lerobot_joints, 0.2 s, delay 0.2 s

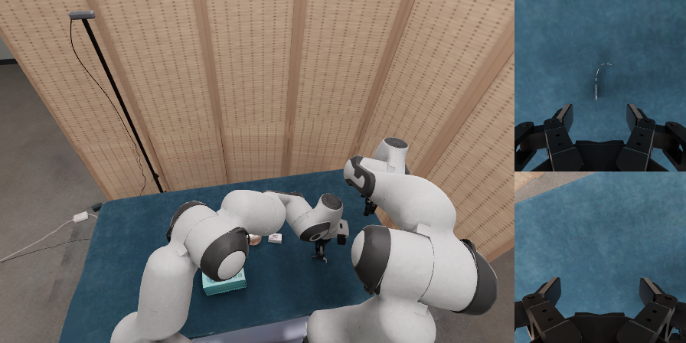R joints -10 -6 -14 -131 -2 125 36, 456 -455 252, -1 0 -100, -97 24 1, 85. L joints -30 31 -27 -110 18 137 -11, 356 -267 98, -1 -2 -100, -98 18 1, 60. Camera -123 10 1106, 68 -4 -73, -6 -100 -1
{"right_j1.pos": -10.2, "right_j2.pos": -5.6, "right_j3.pos": -13.8, "right_j4.pos": -130.6, "right_j5.pos": -2.0, "right_j6.pos": 124.7, "right_j7.pos": 36.3, "right_grip.pos": 100, "left_j1.pos": -29.7, "left_j2.pos": 30.5, "left_j3.pos": -27.2, "left_j4.pos": -109.9, "left_j5.pos": 17.8, "left_j6.pos": 136.8, "left_j7.pos": -11.3, "left_grip.pos": 70}

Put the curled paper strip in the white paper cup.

{"right_j1.pos": -10.1, "right_j2.pos": -6.1, "right_j3.pos": -13.8, "right_j4.pos": -131.0, "right_j5.pos": -2.0, "right_j6.pos": 124.8, "right_j7.pos": 36.4, "right_grip.pos": 100, "left_j1.pos": -31.0, "left_j2.pos": 31.9, "left_j3.pos": -26.1, "left_j4.pos": -108.2, "left_j5.pos": 19.3, "left_j6.pos": 135.4, "left_j7.pos": -12.8, "left_grip.pos": 70}
